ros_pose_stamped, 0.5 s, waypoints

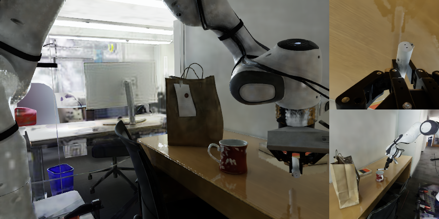R 649 -239 62, 42 14 -90, -41 91 -5, 19. Camera 34 -491 297, 58 80 -12, 81 -59 -3
pose: {position: {x: 0.6491, y: -0.2388, z: 0.0619}, orientation: {x: -0.212, y: 0.950, z: 0.025, w: 0.227}}
gripper: {position: 0.0193}

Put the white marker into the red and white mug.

pose: {position: {x: 0.6323, y: -0.1976, z: 0.2119}, orientation: {x: -0.311, y: 0.950, z: -0.035, w: -0.019}}
gripper: {position: 0.0001}
